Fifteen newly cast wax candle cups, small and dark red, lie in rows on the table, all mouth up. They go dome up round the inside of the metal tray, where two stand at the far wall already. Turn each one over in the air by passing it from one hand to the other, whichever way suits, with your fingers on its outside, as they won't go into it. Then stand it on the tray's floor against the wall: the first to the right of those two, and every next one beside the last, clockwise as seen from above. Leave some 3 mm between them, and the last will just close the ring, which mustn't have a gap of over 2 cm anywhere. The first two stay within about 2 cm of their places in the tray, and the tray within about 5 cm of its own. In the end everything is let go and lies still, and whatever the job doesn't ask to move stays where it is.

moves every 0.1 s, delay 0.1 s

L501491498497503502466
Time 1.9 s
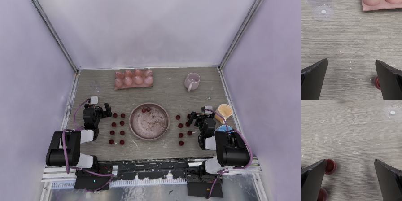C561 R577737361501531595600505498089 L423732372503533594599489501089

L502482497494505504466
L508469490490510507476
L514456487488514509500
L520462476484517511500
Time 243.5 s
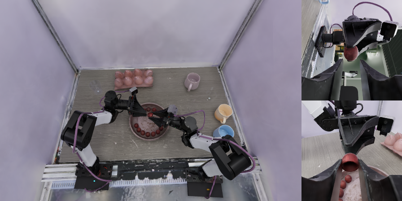C561 R499694339408482535535500594030 L494695343600500491500400501032

hold
R500500501500500500504
hold
R501500501500500500490 L504501499499499501517
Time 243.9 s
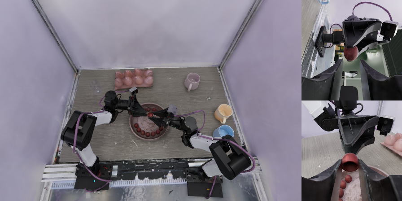C561 R499694339408482535535500594030 L494695343600500491500400501032

L508501497499499501517
R501499501501501500504 L510501496500500501512
L508499496
R500499501501501500490 L507498497
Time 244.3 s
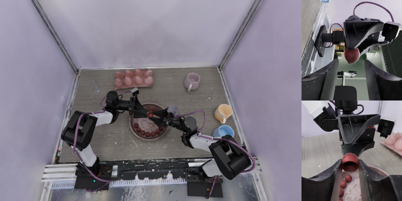C561 R499694339408483535535500594030 L496696342599501490502400503049

L507497498
R501499501501500500504 L509496497
L510496496
R501499501501500500490 L507496497
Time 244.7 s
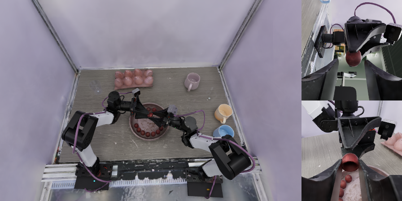C561 R499694339408482535535500594030 L498697341600502490502400503049

L505496499
R499500500500500500504 L502495500
L502495500
R500500500500500500490 L501495500
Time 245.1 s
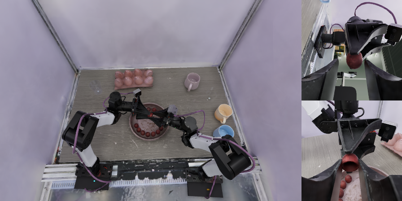C561 R499694339408482534535500594030 L499697341600502490502400503049

L501495500
R500500501500500500504 L501495500
L501495500
R499500500500500500490 L501495499
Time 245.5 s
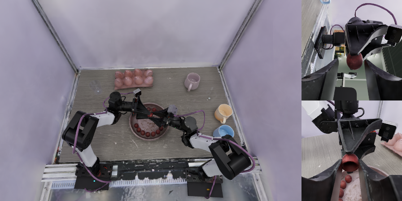C561 R499694339408482534535500594030 L500697341600502491502400503049

L501495500
R500498500500500500504 L500495500
L500495500
R500499500500500500490 L500495500
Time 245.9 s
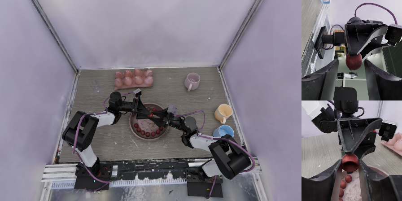C561 R499694339408482535535500594030 L500697341600502491502400502049

R500499500 L500497501
R500499500500500500504 L500498501
hold
R500499500500500500490
